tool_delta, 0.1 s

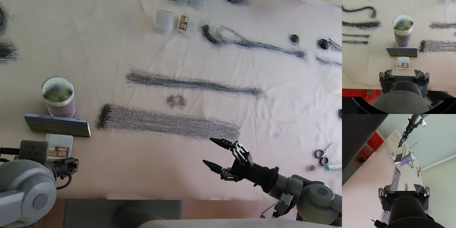R 333 683 103, -76 45 46, -11 -79 60, 89. L -79 727 72, 1 95 31, 100 0 -2, 89. Camera 850, 30 92 27, 95 -31 0

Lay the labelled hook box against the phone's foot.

done
